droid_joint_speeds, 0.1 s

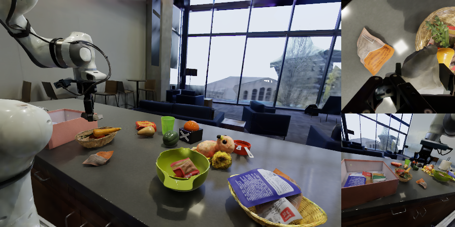R joints 14 -22 11 -147 4 129 66, 387 174 174, 6 0 -100, 70 71 4, 57. Camera -127 -444 382, 89 39 -23, 41 -91 4

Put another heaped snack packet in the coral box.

[0.04, 0.25, 0.13, 0.22, -0.08, 0.08, 0.00, 0.36]
